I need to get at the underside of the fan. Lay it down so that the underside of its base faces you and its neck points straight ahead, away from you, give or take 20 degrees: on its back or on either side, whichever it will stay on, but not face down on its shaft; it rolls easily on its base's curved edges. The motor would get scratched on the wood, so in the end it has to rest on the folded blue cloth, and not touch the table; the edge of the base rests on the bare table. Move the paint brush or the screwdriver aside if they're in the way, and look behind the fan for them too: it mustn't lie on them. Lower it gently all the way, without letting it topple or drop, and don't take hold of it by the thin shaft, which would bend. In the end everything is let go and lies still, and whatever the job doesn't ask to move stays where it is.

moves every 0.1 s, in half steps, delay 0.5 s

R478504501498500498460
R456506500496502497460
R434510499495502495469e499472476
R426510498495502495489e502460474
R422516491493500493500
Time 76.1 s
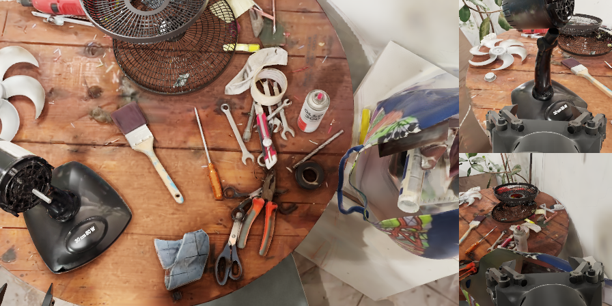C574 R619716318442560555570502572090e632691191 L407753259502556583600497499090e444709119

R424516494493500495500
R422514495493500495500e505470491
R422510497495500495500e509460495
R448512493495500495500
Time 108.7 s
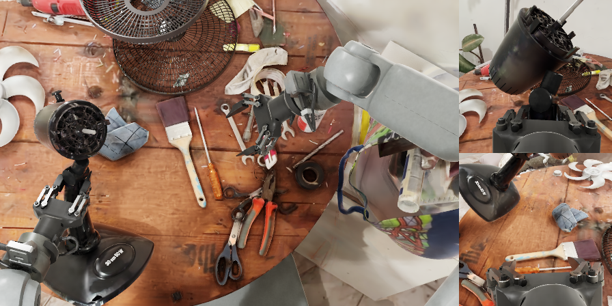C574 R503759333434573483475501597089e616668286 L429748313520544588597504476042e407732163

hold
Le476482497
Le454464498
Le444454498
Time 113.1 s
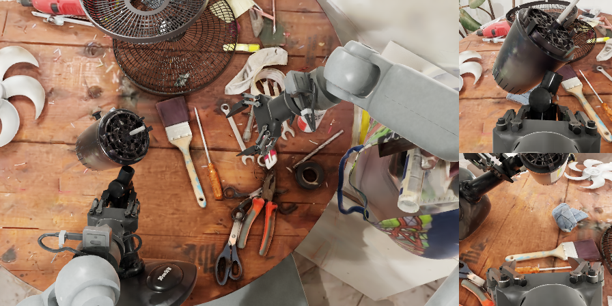C574 R503759333434573483475501597089e616668286 L449755306497570571599509495042e382715200

L490532527483494508490e507478568
L487518518491498509490
L488518514491496505490
L492522513490496503490e498474540
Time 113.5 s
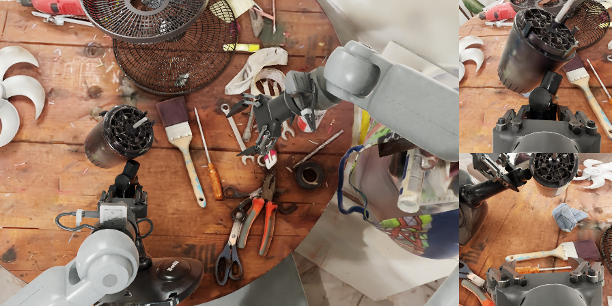C574 R503759333434573483475501597089e616668286 L449761310489578561599513502042e385716214

L492520515489498505490e494462544
L488512516493500507490
L493508509495500505490
L495510503495500503490e493470523
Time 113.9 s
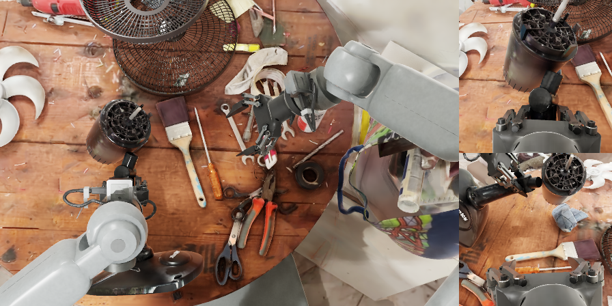C574 R503759333434573483475501597089e616668286 L447766313484583553599515506042e387713224

L495510505496500501490e490458529
L491510509495500503490
L486510510493500505490
L493512507494500503490e498468528
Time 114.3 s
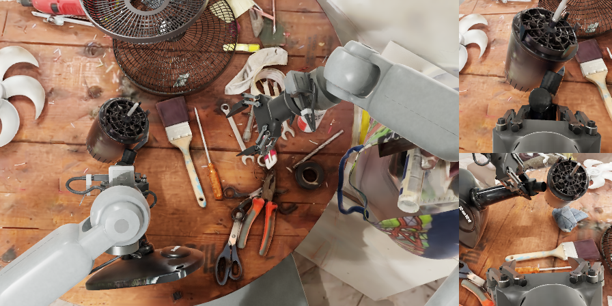C574 R503759333434573483475501597089e616668286 L446769316481586548598517508042e386708230

L497508506e497470522
L493502505
L494504501
L496502501
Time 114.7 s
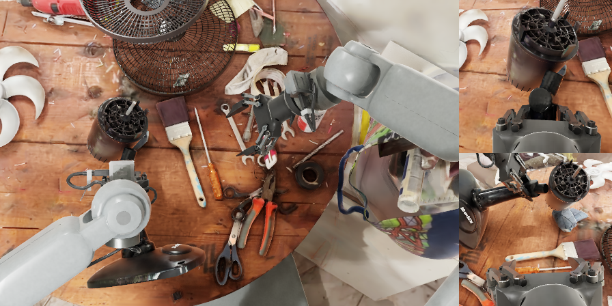C574 R503759333434573483475501597089e616668286 L445770317480587545598517510042e385704234

L496502501
L496502501
L496502501
hold
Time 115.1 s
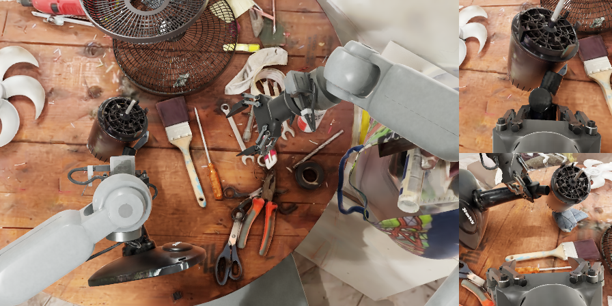C574 R503759333434573483475501597089e616668286 L446771317480588544598517510042e385701236

hold
hold
hold
L494500503498496500490
L485500508498490500490
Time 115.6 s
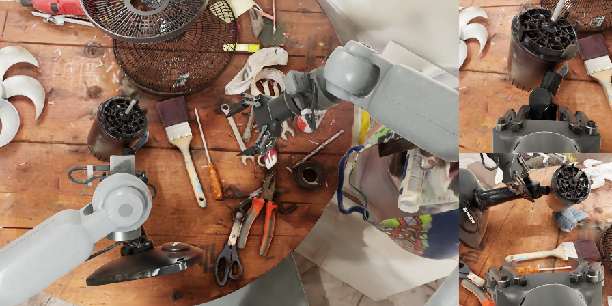C574 R503759333434573483475501597089e616668286 L445771317480588544598518509042e385701237

L480498513498486500490e499468522
L477496517498484500490e496456528
L480500515498486500490
L480508511496488499490
L485514506494490499490e501470520
L489514507494492499490e499458524
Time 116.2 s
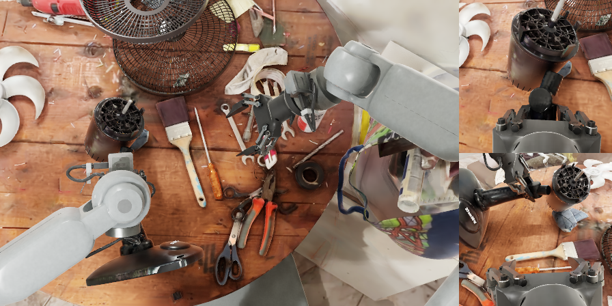C574 R503759333434573483475501597089e616668286 L443772318478588541597518514042e386699238

L491510507496498499490
L494512503496500497490
L502514500494502497490e500468516
L506514503494504497490e501458522
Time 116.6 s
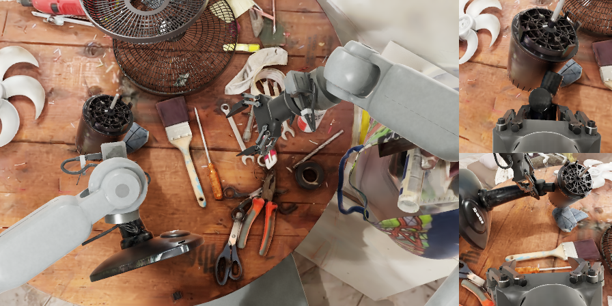C574 R503759333434573483475501597089e616668286 L440773320475590536596518522042e386694242

L509512505496506497490
L509512505496508497490
L512512504496508497490e504474515
L512512504497508495490e506466517
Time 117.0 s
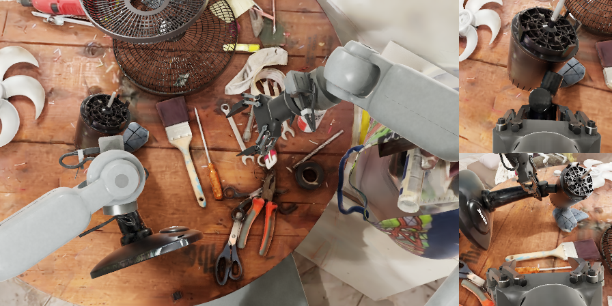C574 R503759333434573483475501597089e616668286 L439775322476591535596518522042e386689245

L506510501496504497490
L506510499496504497490
L508512499496506497490
L508512499496506497490e506476513
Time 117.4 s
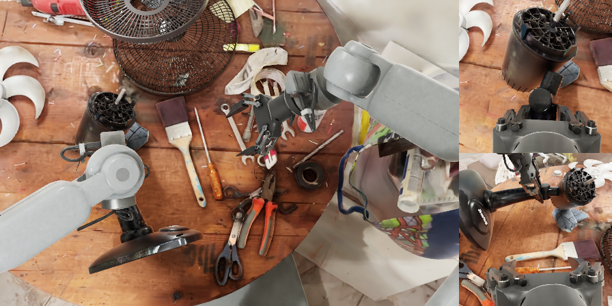C574 R503759333434573483475501597089e616668286 L441776324479591535597516516042e386684248

L508512499496504497490e508470517
L508512499496504497490
L506510499496504497490
L505510497
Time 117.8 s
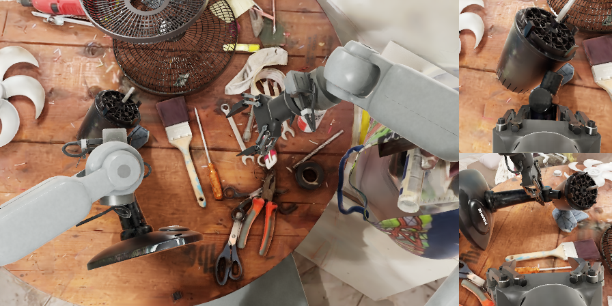C574 R503759333434573483475501597089e616668286 L443776325482592534598515512042e387679250

L501508496
L501508496
L501506494
L501506494
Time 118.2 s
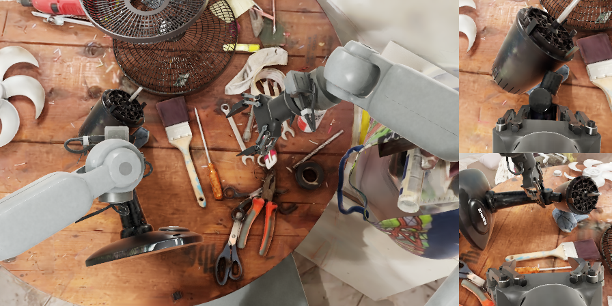C574 R503759333434573483475501597089e616668286 L444777326484593534599514508042e388676252

L501506496
L501506496
L501506496
L501504496
L501504496
L501504496
L501504496
L501502496
L501502496
hold
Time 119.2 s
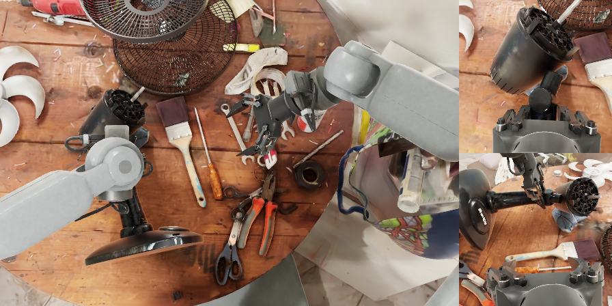C574 R503759333434573483475501597089e616668286 L444778326485593533599513508042e388676252

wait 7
L504504503498502500490
L509506505496506497490
L511508508496508497490
L509508509496508497490e510480516
L509508509496506497490e514474518
L507506509496506497490
L503500510
L500500512500502500490
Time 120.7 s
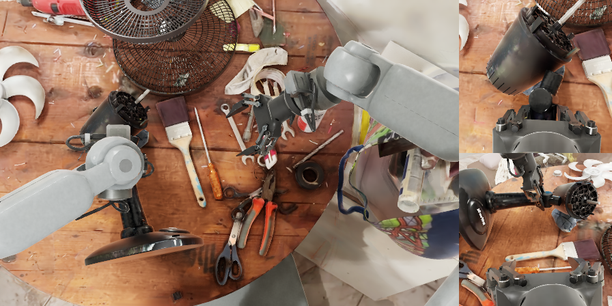C574 R503759333434573483475501597089e616668286 L446779326487594532599512504042e389676253

L504502513498504500490e514472518
L504500513e517464521
L500500512500502500490
L503500510498504498490
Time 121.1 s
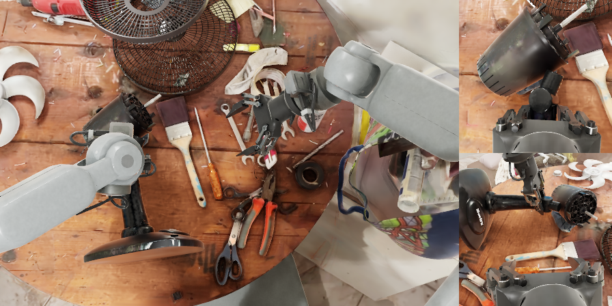C574 R503759333434573483475501597089e616668286 L448781326491595529600510499042e391673256

L501500510
L499496510e507484509
L497496510e507484507
L497496510
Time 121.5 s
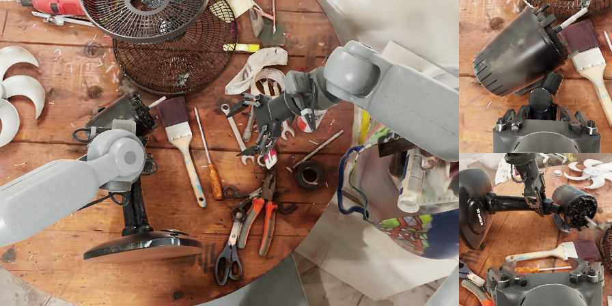C574 R503759333434573483475501597089e616668286 L449783326492596527600509497042e393670258

L497496510
L497496510
L497496510
L497496508
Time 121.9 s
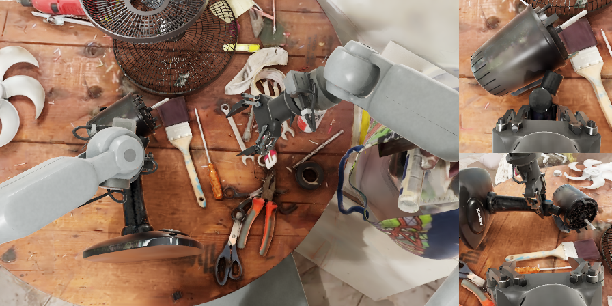C574 R503759333434573483475501597089e616668286 L450783326494596526600508495042e393669258

L497496506
L499496504
L499496504
L499496504
L499496504
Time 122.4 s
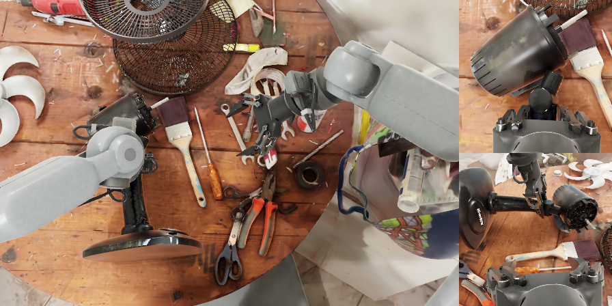C574 R503759333434573483475501597089e616668286 L450783326493596526600508495042e394668259

L499498504
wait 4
L502498500500500500540
L502498500500500500540
L500500498500500500540
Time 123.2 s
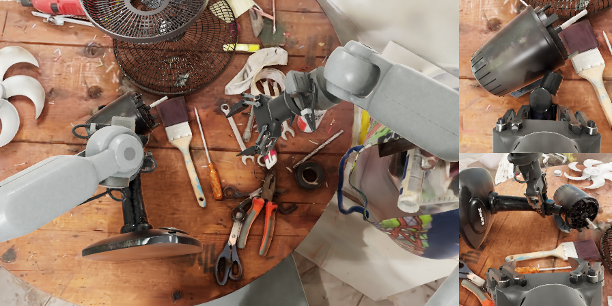C574 R503759333434573483475501597089e616668286 L449783327493596526600508495042e394668259

L498512488498500502527
L497510490498500502512
L501506492498500500506
L503502496
L503502496
hold
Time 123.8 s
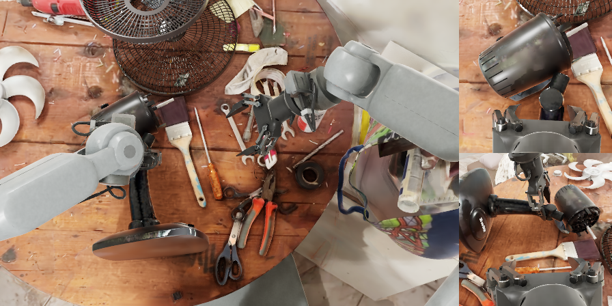C574 R503759333434573483475501597089e616668286 L449782328493596528600509496086e394668259

L501484494
L499466490
L501448490
L501440490e493446493
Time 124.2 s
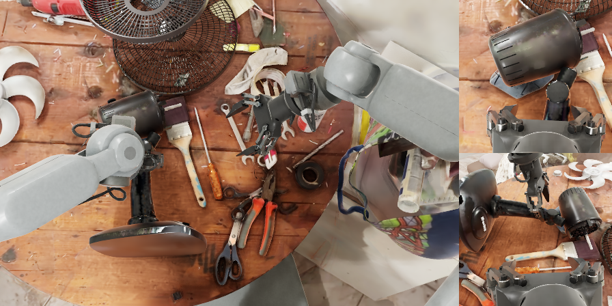C574 R503759333434573483475501597089e616668286 L449782328493596527600508496089e394667259

L496436485e490438486
L486434482
L475434476
L468430471
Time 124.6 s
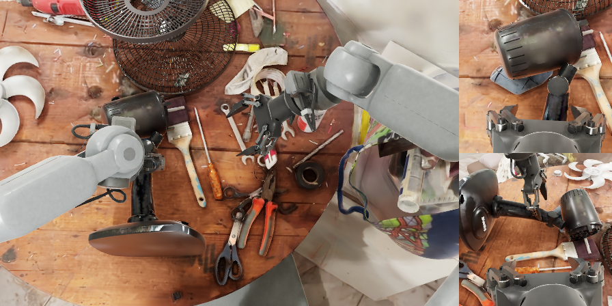C574 R503759333434573483475501597089e616668286 L450776325493596526600508496089e392663257

L473442478
L482456485e487456474
L493480491e497468490
L494490499
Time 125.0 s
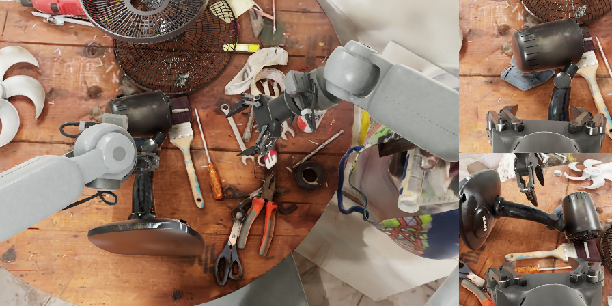C574 R503759333434573483475501597089e616668286 L447765321493596526600509496089e389654254

hold
hold
hold
L513516510501502496500
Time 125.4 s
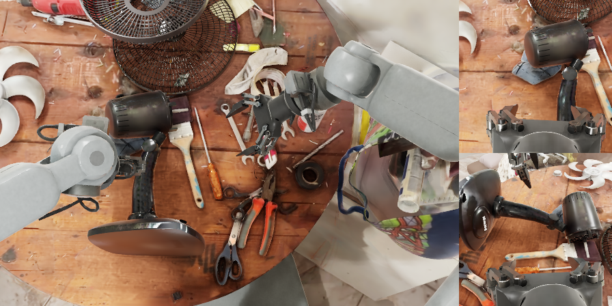C574 R503759333434573483475501597089e616668286 L443756318493596527600509495089e385648248

L524534517499506492500
L531550522498508488500
L533554527498508486500e522520529
L520536519497504492500e523496525
L513538520499502496500
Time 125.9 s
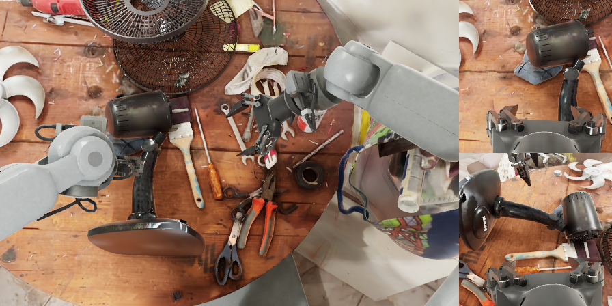C574 R503759333434573483475501597089e616668286 L444757318494596527600508495089e386648249

L524546530499506492500
L518538517499504494500
L510534516499502496500e523498523
L513538520501502494500e530496528
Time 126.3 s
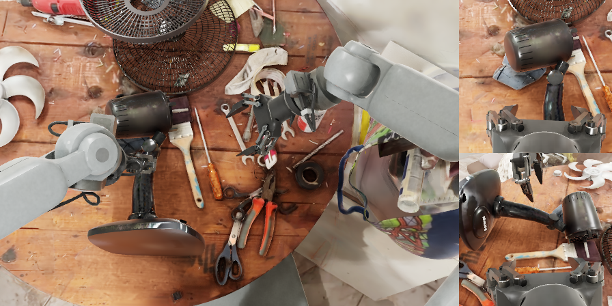C574 R503759333434573483475501597089e616668286 L450766321504597525599499489089e388652253

L505548519
L500546516
L503530508
L501524508e524494519
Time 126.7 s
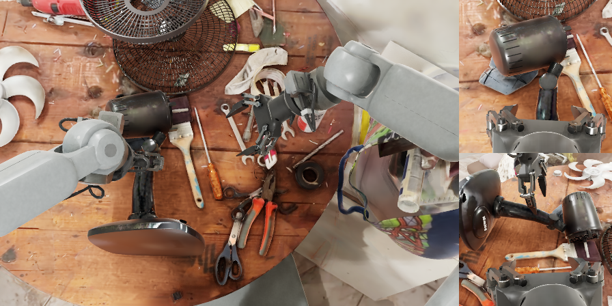C574 R503759333434573483475501597089e616668286 L455774325510597524599493486089e392655257

L501524510e527490522
L497524510
L497518510
L501516506
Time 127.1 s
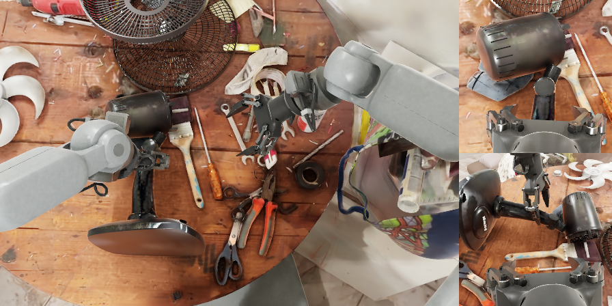C574 R503759333434573483475501597089e616668286 L456782327511596524599492485089e397656261

L501514506e518496513
L499514506e520492513
L497510508
L497510508
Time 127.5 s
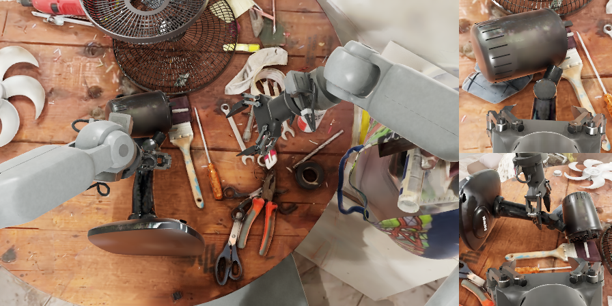C574 R503759333434573483475501597089e616668286 L457786328511596524599492486089e401656264

L501512508
L501510504
L499504504500500500460
L499500504500500500460
